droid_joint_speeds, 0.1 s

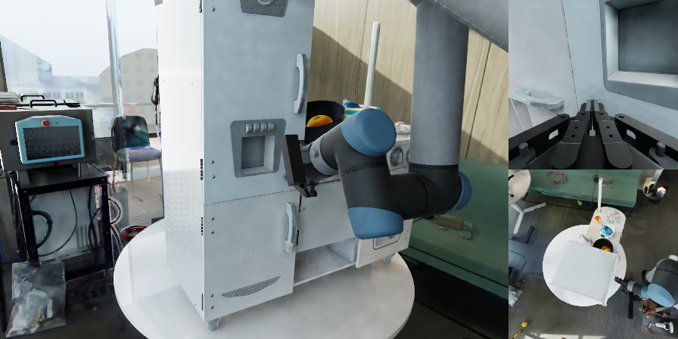R joints -210 -29 127 -247 -91 -89, 569 -177 407, 74 -44 -51, 44 -26 86, 2. Camera 175 471 638, 59 -76 -28, -78 -62 3

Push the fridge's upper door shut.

[-0.02, -0.11, 0.18, -0.02, 0.02, -0.03, 0.49]
